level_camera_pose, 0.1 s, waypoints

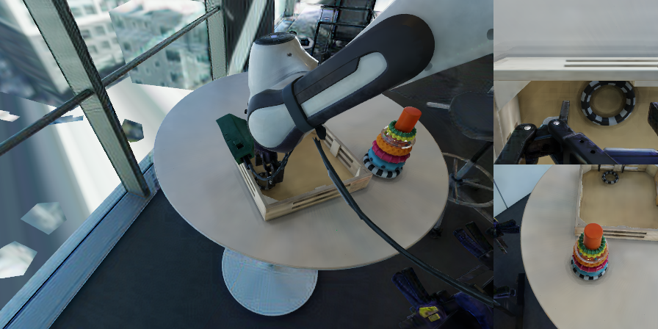R 51 509 454, 0 100 0, -35 0 94, 77. Camera 549, 1 72 69, 100 -1 0
R513627363500600500465500594077

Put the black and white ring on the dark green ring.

R513628363501600500465500594078
